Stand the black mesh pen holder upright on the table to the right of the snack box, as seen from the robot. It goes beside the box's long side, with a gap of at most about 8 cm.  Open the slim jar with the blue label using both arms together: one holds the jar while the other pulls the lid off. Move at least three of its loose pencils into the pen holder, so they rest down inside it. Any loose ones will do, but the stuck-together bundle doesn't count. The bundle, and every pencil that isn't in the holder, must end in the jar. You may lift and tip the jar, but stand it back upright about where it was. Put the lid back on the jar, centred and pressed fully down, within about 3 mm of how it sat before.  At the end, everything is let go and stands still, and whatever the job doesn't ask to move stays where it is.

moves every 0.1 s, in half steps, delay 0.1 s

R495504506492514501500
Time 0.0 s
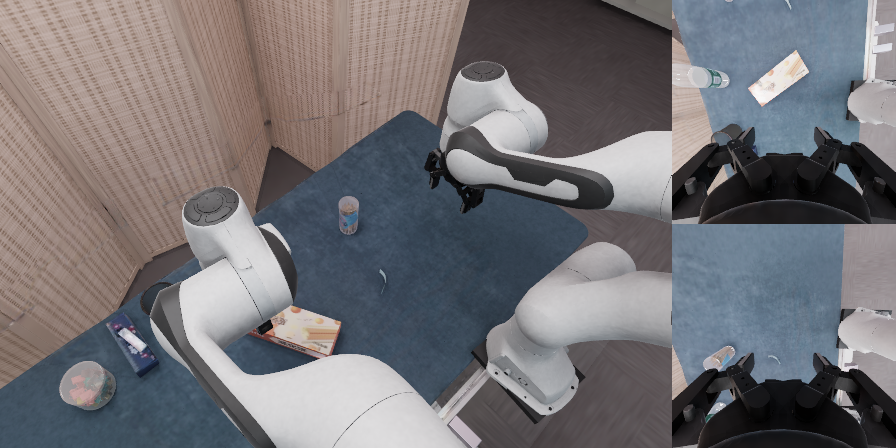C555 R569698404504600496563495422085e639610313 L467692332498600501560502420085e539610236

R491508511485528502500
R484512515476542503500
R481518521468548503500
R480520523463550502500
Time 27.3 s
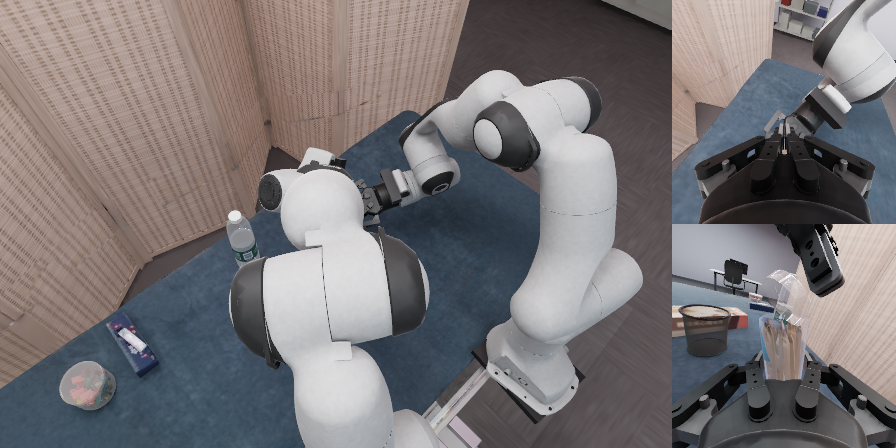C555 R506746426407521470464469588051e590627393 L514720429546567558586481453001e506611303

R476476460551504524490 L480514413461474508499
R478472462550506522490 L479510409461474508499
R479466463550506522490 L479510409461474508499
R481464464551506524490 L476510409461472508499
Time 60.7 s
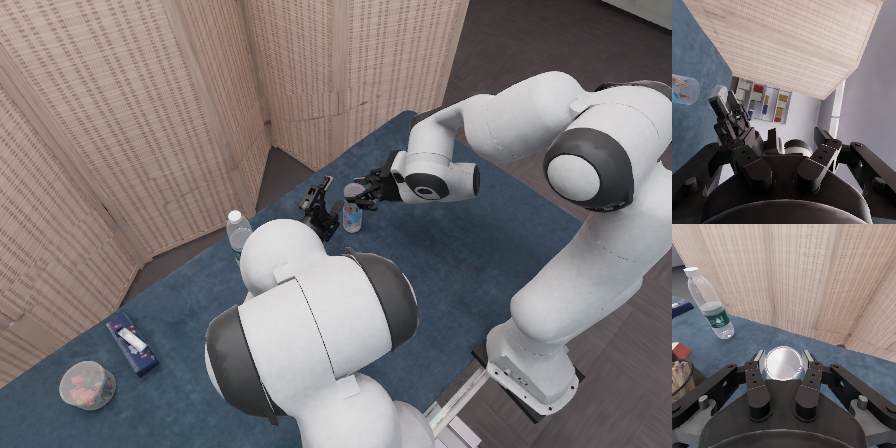C555 R515730435421553532537500593053e601606361 L506697410546486588471404500085e503607292

R494530495497506492490
R497524495497504495490
R498520493498504496490
R500518494498504496490
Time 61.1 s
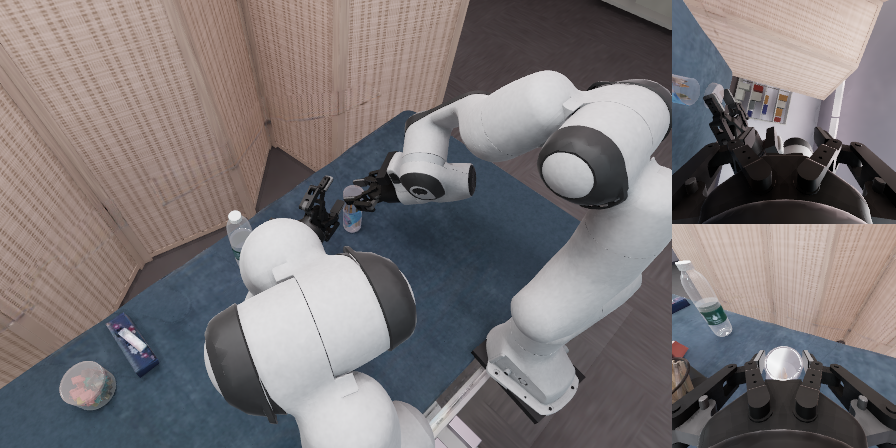C555 R515732435423555532538500592053e599607362 L506697411546486588471404500085e502607292

R500518494498504496490
R500516494498504496490
R500516494
R498512496
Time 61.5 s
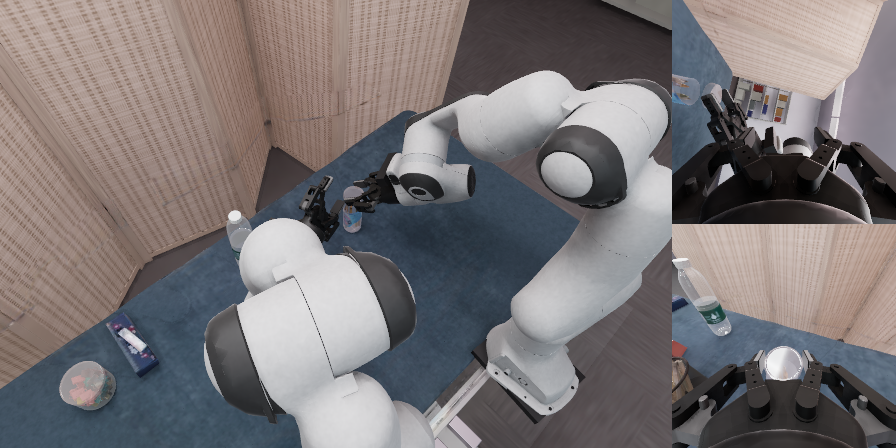C555 R515734435424556532539500592053e599607363 L506697411546486588471404500085e502607292

R498506499
hold
hold
hold
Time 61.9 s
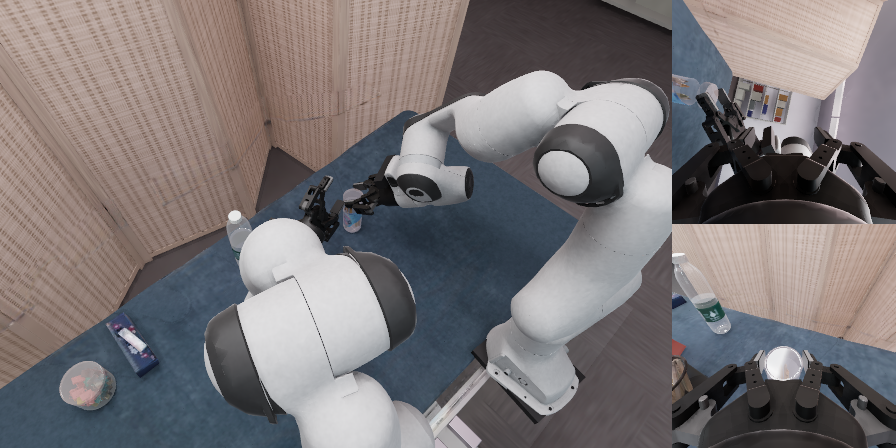C555 R515735434425557532540500592053e598608364 L506697411546486588471404500085e502607292

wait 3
R500506497
R498514496
R498522496
R500528497
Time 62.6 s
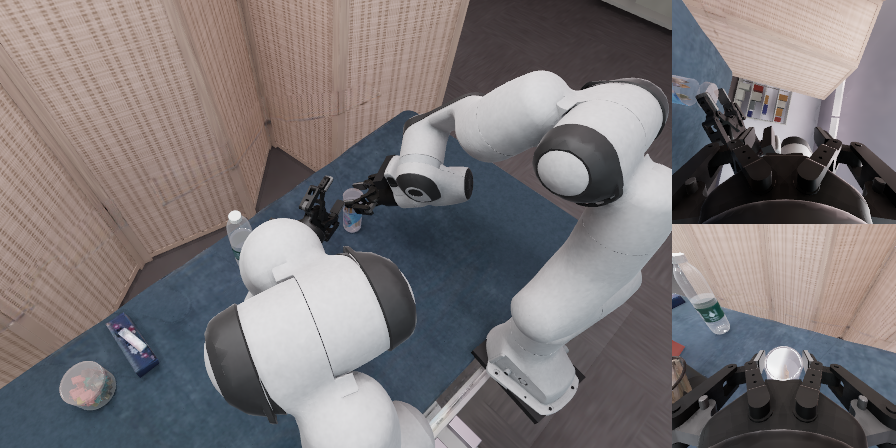C555 R515735434425557533540500592053e598608364 L506697411546486588471404499085e502607292

R498530499
R499528502
R496522505
R498520506
